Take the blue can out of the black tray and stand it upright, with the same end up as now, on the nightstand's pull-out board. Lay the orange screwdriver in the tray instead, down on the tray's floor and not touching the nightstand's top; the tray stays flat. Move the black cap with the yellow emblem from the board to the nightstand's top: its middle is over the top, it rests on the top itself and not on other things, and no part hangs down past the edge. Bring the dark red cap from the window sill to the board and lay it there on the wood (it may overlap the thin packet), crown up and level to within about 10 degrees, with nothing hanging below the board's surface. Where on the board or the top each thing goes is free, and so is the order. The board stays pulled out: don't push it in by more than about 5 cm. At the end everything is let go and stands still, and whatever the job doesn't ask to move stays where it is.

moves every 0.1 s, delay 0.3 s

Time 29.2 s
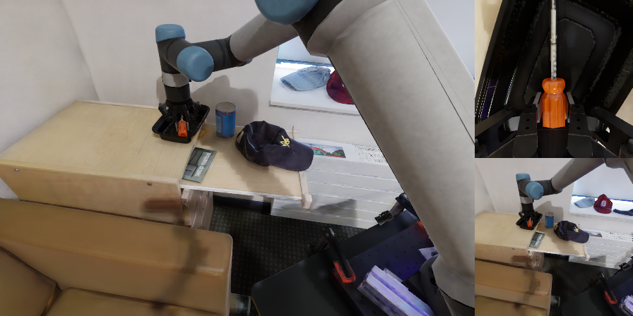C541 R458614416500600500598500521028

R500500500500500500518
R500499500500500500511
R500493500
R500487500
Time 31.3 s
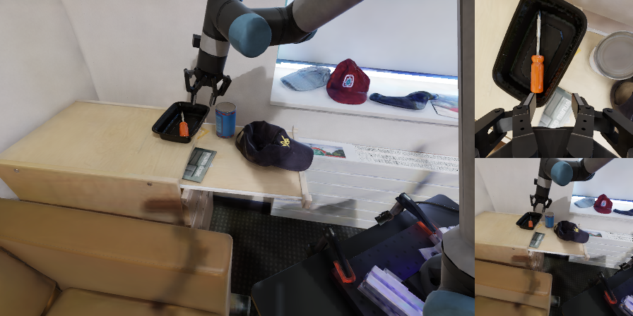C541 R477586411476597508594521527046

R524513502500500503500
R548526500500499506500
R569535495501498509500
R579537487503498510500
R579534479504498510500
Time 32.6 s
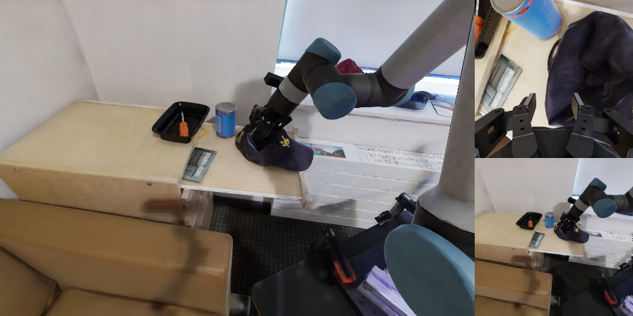C541 R521605400457589512587538533046

R496505500
R493510501
R491515503500501500500
R493513503
R493513503
R493514503
R492516503
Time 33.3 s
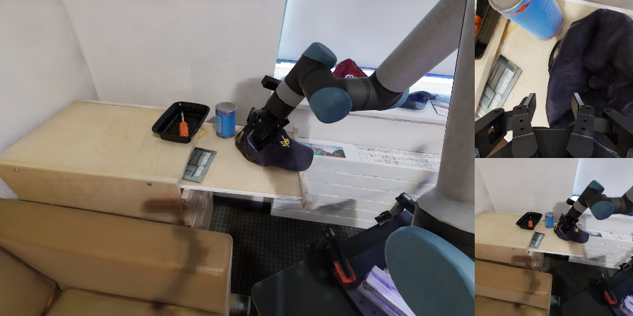C541 R519608401456589513587538532046

R492517503
R492516503
R492517503
R492516503
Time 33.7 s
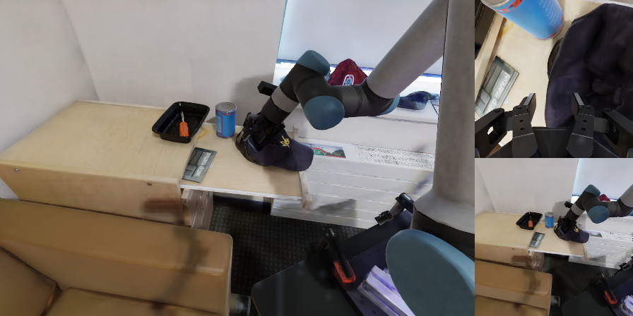C541 R516614402456589513587538532046

R494513503
R496509502
R497506502
R498504501500500499460
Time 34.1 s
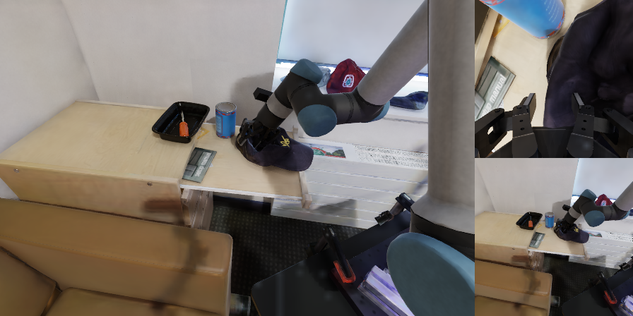C541 R514619402456589513587538532046

R498502501500500499460
R499501501500500500460
R499500501500500500472
R499494501500500500477
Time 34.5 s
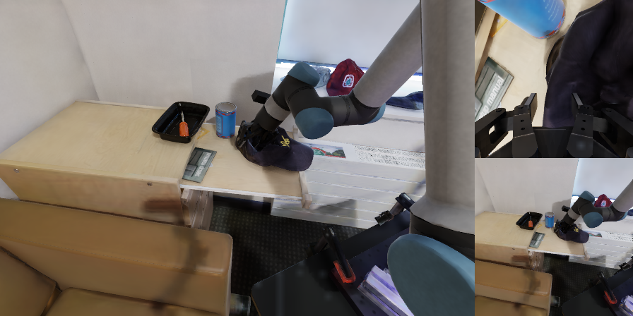C541 R513620402457589513587537532028

R500489501500500500478
R500474501500500500478
R500464501
R499454501
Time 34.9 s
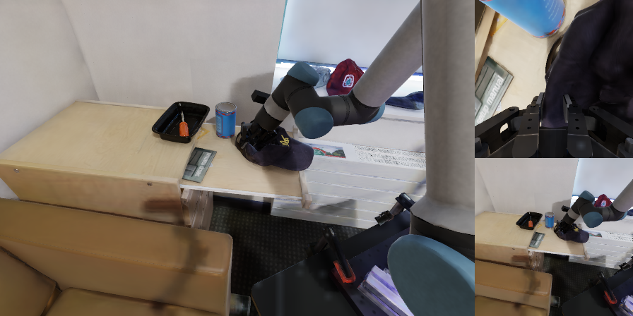C541 R513619402457589513587537532022

R499452501
R499450501
R500450501
R482451499501492500490
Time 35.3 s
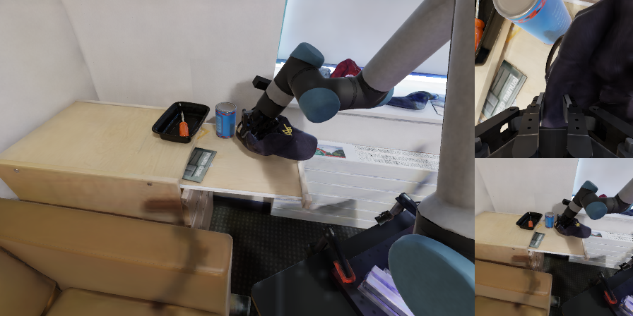C541 R513605402457590512587537532022

R464454497501485500490
R449455496501479501490
R449456495500479501490
R462466497500486501490
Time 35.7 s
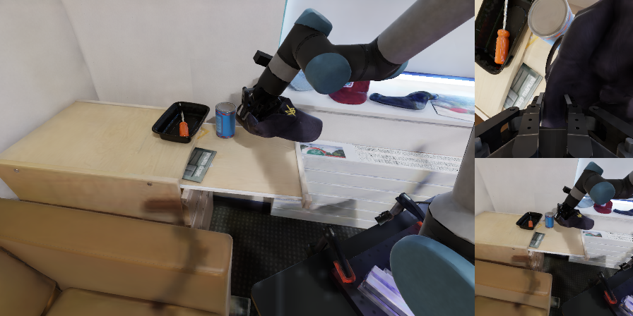C541 R508588402457590509585537539022

R475478498501494500490
R491491500
R495495500
R499497501
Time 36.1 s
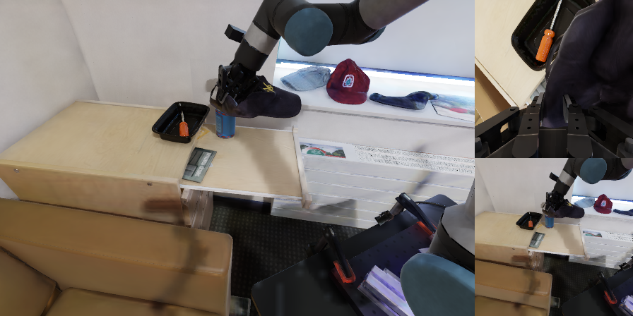C541 R494576400455589501576538553022

R499497501
R499497501
R499498501
hold
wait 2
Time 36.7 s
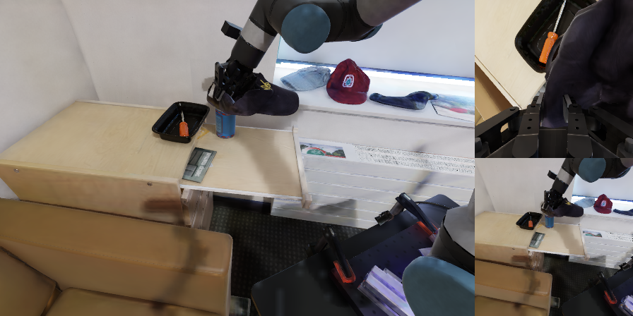C541 R493575400455589501576537553022

R497499502
R490499506
R479499512
R466502518499499500490
R454503522499498499490
R443506524499497499490
R433508523499497499490
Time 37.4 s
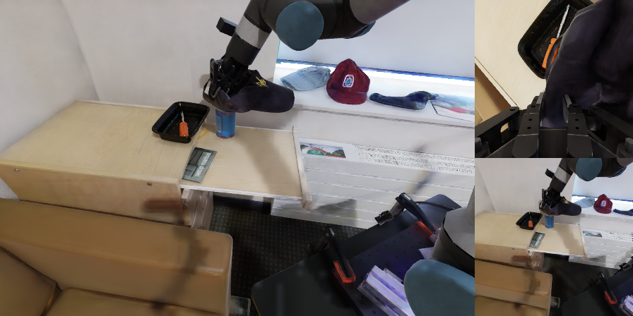C541 R486574404455589502576537554022

R425512520499497499490
R417515516499497499490
R411519509500497499490
R407522502500497499490
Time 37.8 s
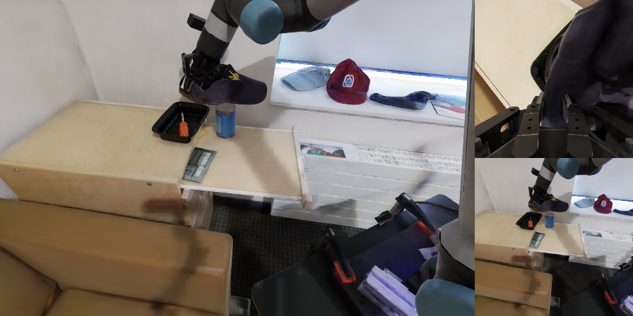C541 R467575411455589500574537556022

R406526493500497499490
R407528485499497499490
R410531476499497499490
R415532470499497500490
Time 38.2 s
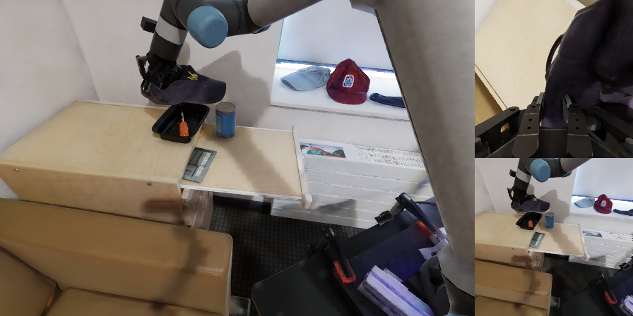C541 R434579414456590499572536559022

R423533465
R431533462499498500490
R441531460
R451529462499498499490
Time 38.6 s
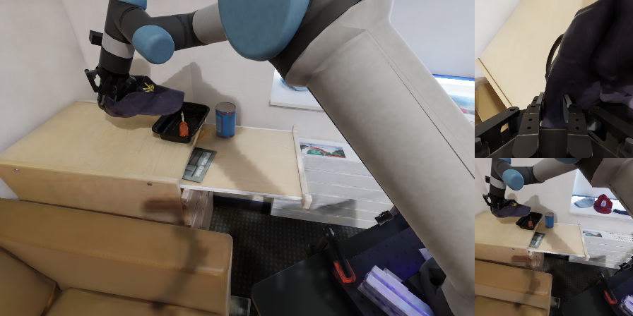C541 R402587405455589497569537562022

R462525467
R473521474500498499490
R484516483
R494511492
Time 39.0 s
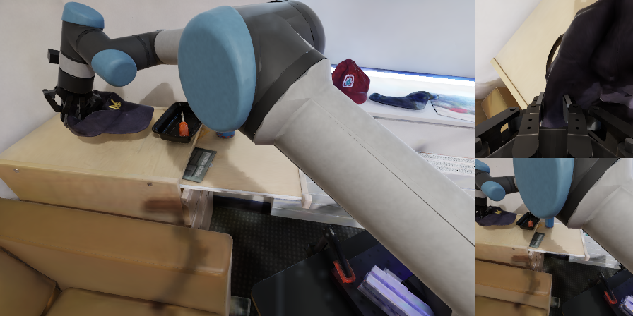C541 R380596390455589495568538563022

R499508498
R501507499
R501507500
R502507499
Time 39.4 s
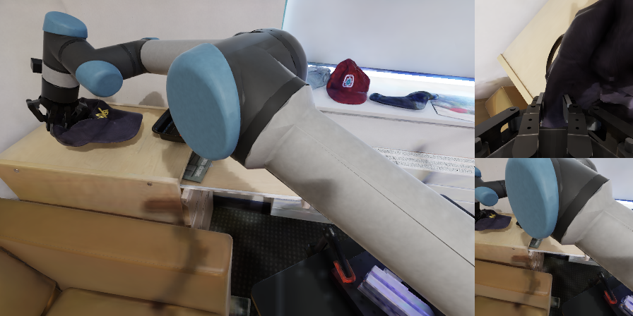C541 R375599386455589495567537564021

R502507500
R501505500
hold
hold
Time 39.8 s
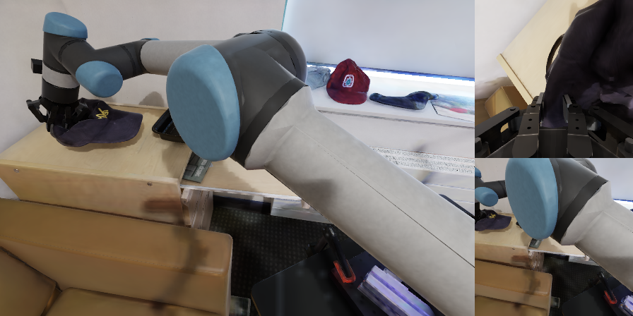C541 R375599386455589495567537564021

hold
hold
hold
R500507500
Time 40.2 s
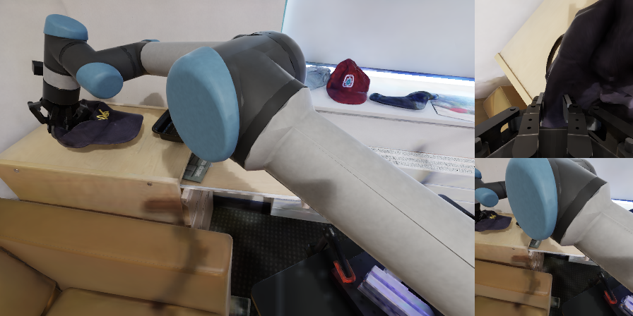C541 R376600386456589495567537564021

R500513500
R501518500
R501518500
R501518499
R500519500
R500514500
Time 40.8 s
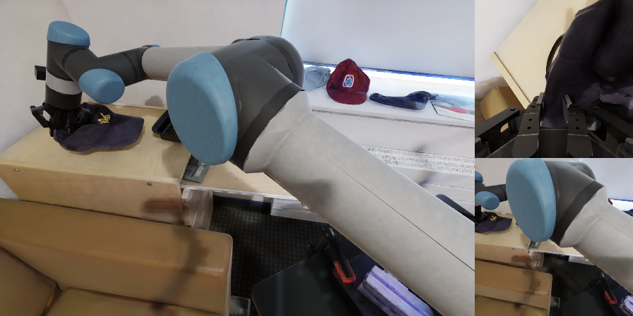C541 R375604386456589495567537564021

R500510500
R500505500
R500504500500500500521
R501502500500500500521
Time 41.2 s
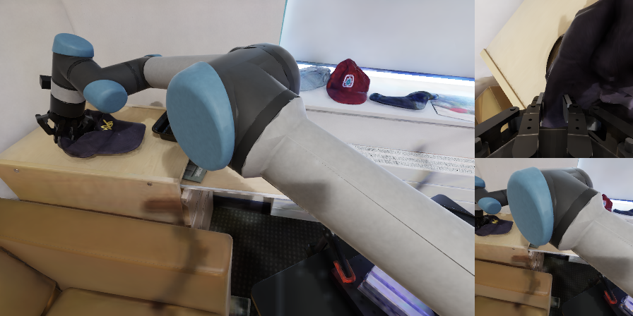C541 R376609386456590495567537564021

R500500500500500500521
R500500500500500500512
R502493501
R506489500
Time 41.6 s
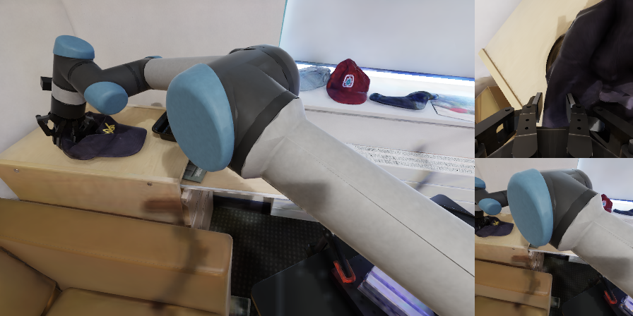C541 R376610386456590495567537564036

R513474501
R518461502
R532452506499507497500
R542452508497513494500
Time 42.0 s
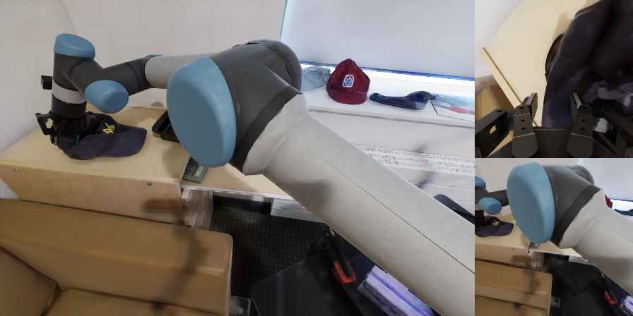C541 R377608385456590495568537564042

R550452509497518491500
R550452509497518491500
R537463507498512494540
R524476505499505498540
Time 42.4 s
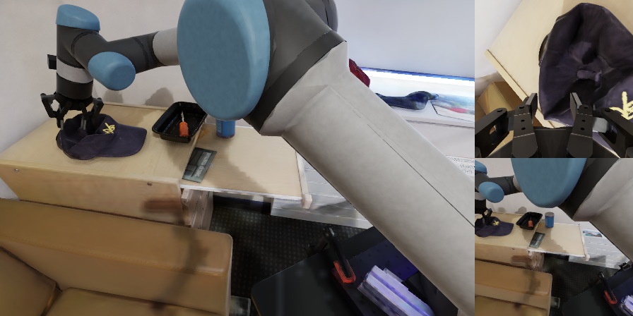C541 R391593388462592498577534554042

R509489502500500500540
R504493501500500500528
R500495501500500500517
R500497501500500500505
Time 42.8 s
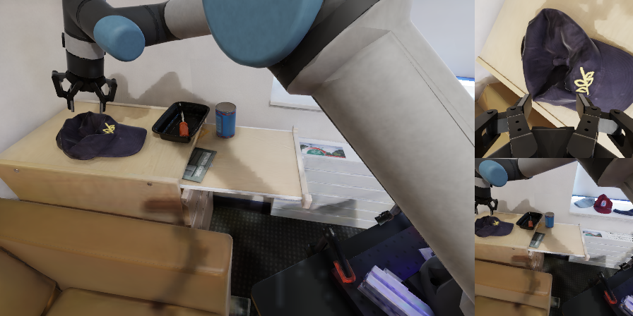C541 R401584390466594500584530545068

R500498501
R500498501
hold
hold
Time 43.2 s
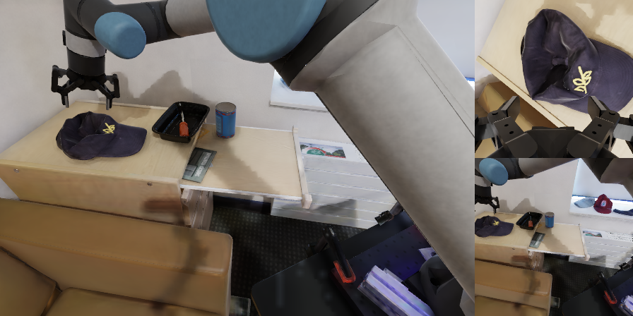C541 R401583390467594500584530545085

R511496510500502500500
R543489537501506497500
R591478570501511494500
R641468595501516491500
R606475565500512494500
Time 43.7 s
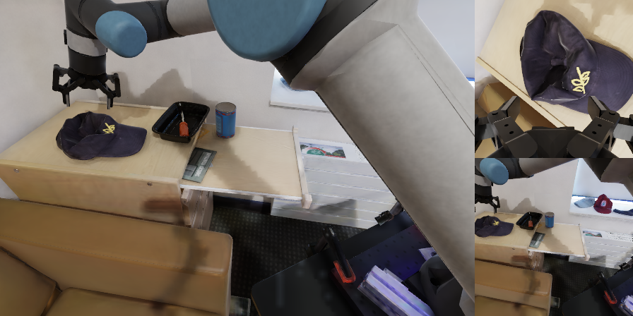C541 R403582392467594500585529544085

R629473561499514492500
R660472553498517490500
R644475547498515492500
R647477527498515492500
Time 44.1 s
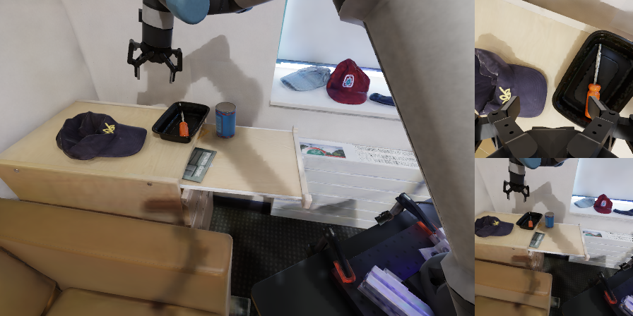C541 R444574420476597505593521529085

R657480509496516492500
R641482505497515492500
R623486489496514494500
R611490478496512494500
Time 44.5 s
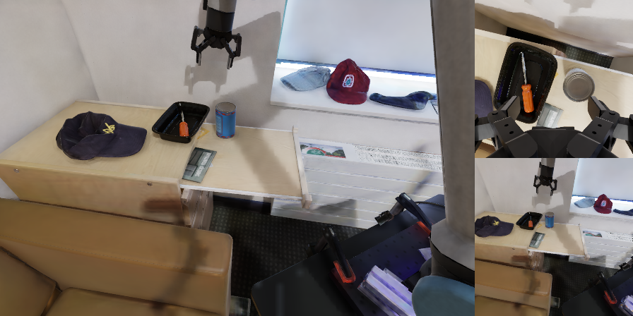C541 R505565435490599506599510508085

R599491479496511495500
R568494479497508496500
R541498484498505498500
R535498487498504498500
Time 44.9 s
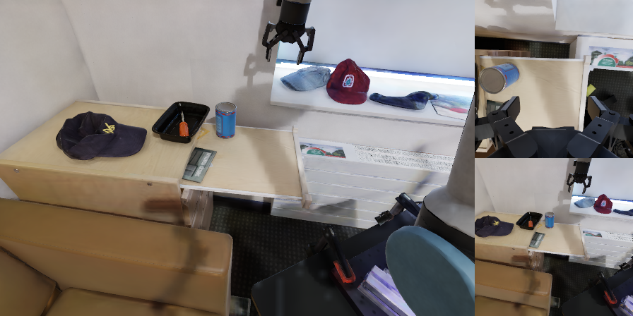C541 R543561431497600502600503493085

R509499496
hold
hold
hold
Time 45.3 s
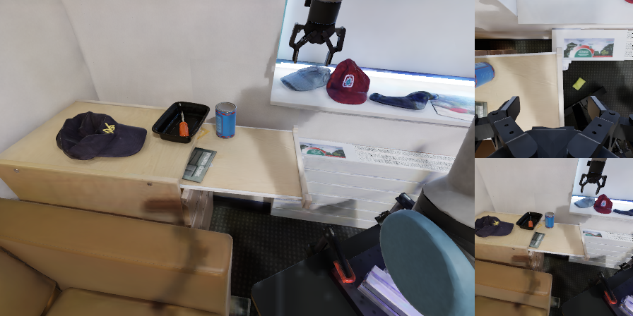C541 R558559427500600500599500486085

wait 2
R501500503
R506499515500502500500
R513497532501504500500
R521496549501507500500
R528497562501509499500
R537499572501511499500
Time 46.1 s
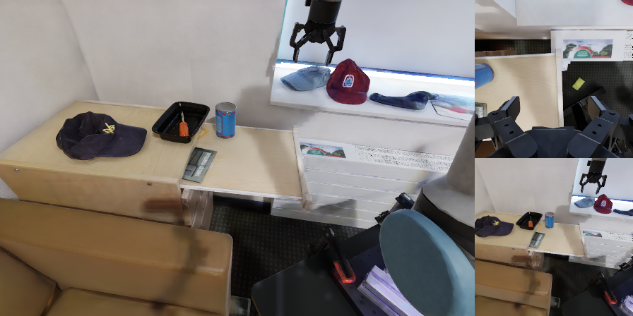C541 R560559431500600500599500484085

R545502579502512499500
R552506581502513499500
R557510580502514499500
R563514576502514499500
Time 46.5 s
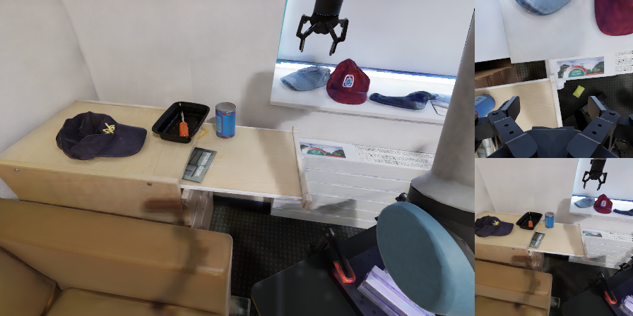C541 R569558451501600502597499474085

R566517569502514499500
R567521561501513499500
R564523552501513499500
R560524543501512500500
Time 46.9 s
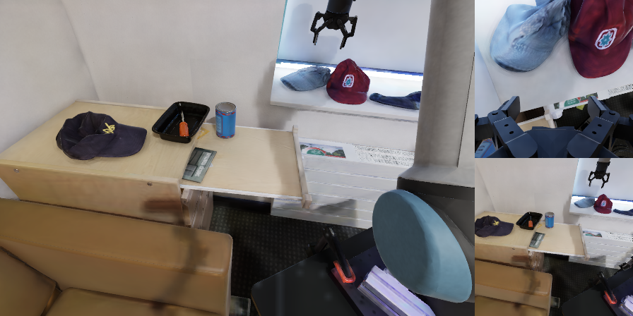C541 R592561483503600505590499457085

R554523534501511500500
R546521525501509500500
R535517517501506499500
R522512509500504500500
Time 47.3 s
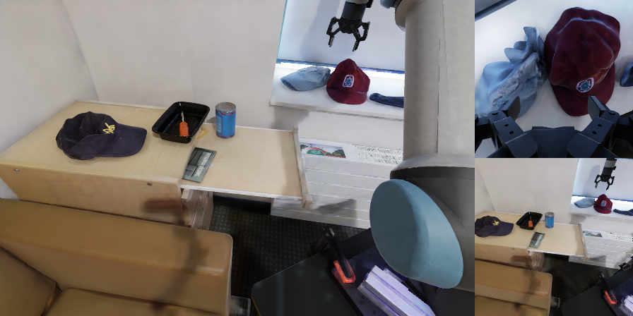C541 R613568500504600506583500444085

R511507504
R504504501
R501503501
R501503501
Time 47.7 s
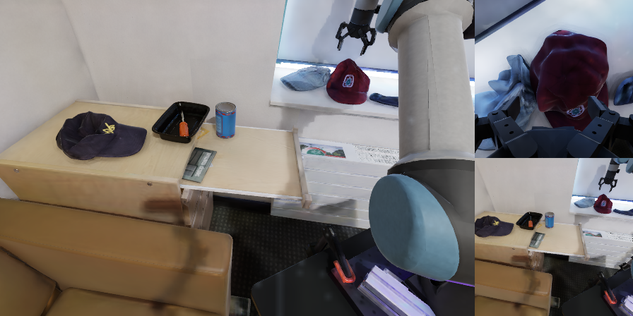C541 R622571504505600507579500439085

R501504500
R501504500
R501503500
hold
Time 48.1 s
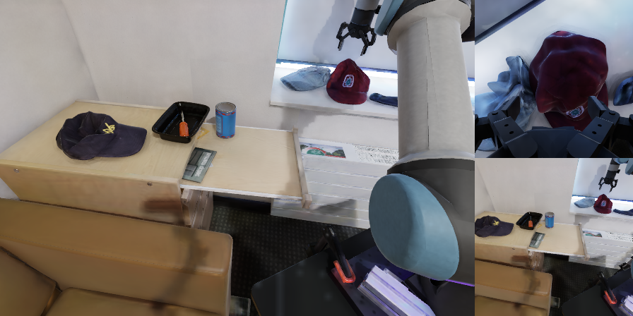C541 R622572504505600506579500439085

hold
hold
hold
R499506499
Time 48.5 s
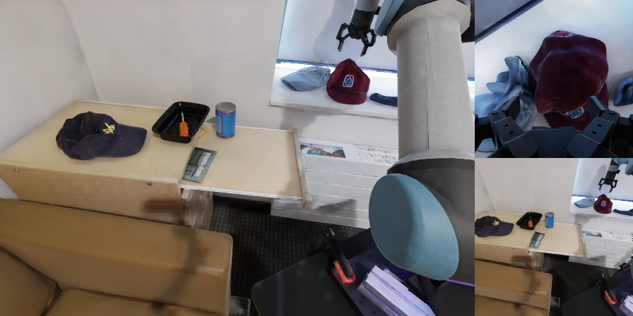C541 R623572504505600506579500439085

R499512497500501500500
R499511497
R500509499
R500509501
R501514501
R501516501
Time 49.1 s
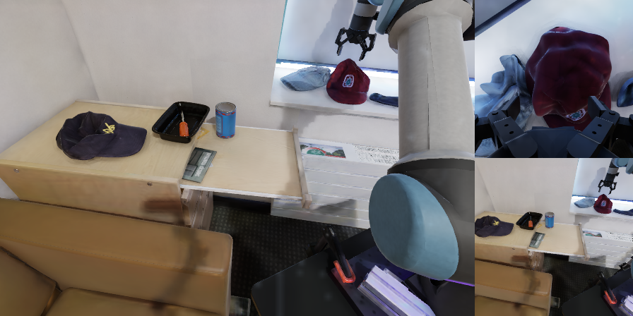C541 R623577504505600506578500438085

R501516501
R500512500500500500460
R500508500500500500460
R500504499500500500460
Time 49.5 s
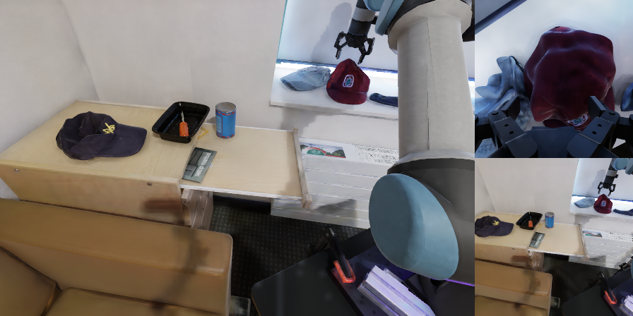C541 R623581504505600506578500438085

R500501500500500500460
R500500500500500500460
R500498500500500500460
R500498500500500500475
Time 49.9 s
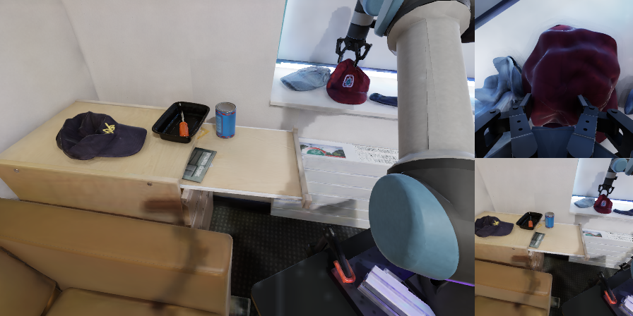C541 R623584504505600506578500438040

R500498500500500500483
R500498500500500500484
R500499500500500500484
R502492498
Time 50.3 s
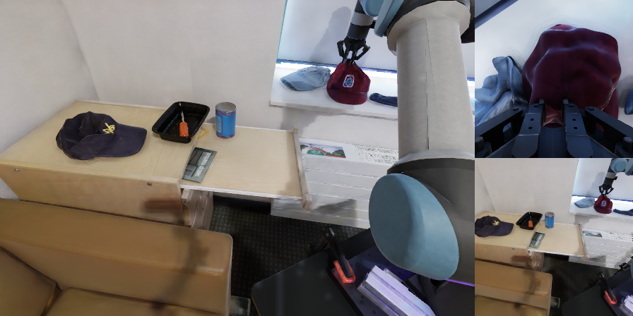C541 R623584504505600506578500438016

R503485496
R507473491
R510467487
R506459472501507499490
R500457459501513499490
R494454449500518500490
R495453450500518500490
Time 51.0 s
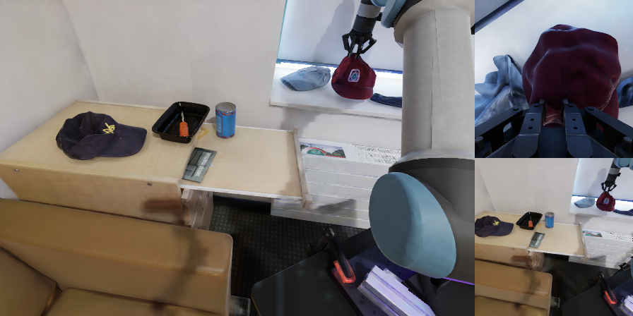C541 R626574500505600506578500437016

R495454450500518500490
R495454450501518499490
R495455450501518500490
R495455450500519500490
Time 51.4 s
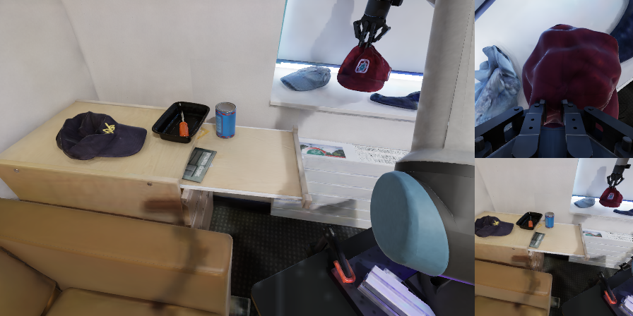C541 R624558481506600504561499421015

R496467463500512500490
R497478477500505499490
R499492491
R500496496
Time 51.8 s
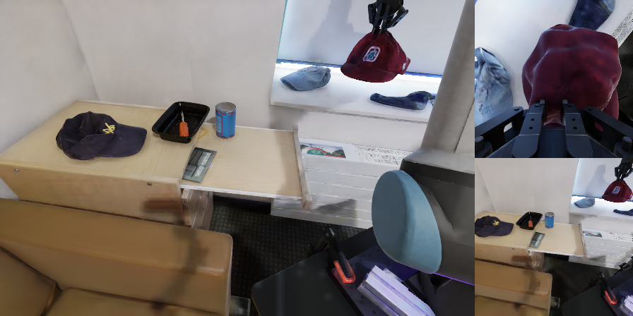C541 R623545466507600503545500411015

hold
hold
hold
hold
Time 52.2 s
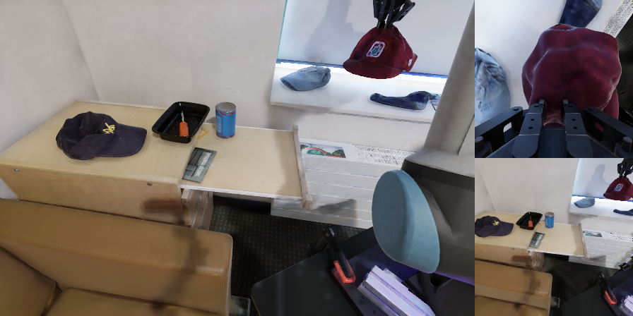C541 R622541462508600503543500410016

R486505499
R448523497
R395547489
R349568472
R391548476
R381554457
R371561434
